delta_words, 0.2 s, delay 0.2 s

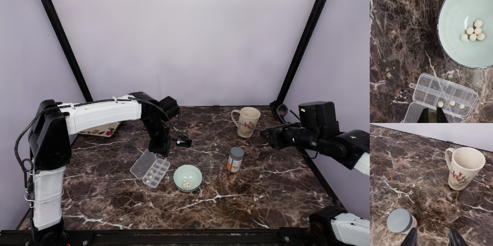R 288 437 455, -31 57 76, 93 1 37, 37. L -81 540 451, 17 98 3, -7 4 -100, 10. Camera 655, -1 65 76, 100 1 0

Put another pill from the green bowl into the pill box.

R right 0 tipaway 0 close 1 L left 38 down 37 away 7 tipnear 2 cw 11 tipleft 4 close 3
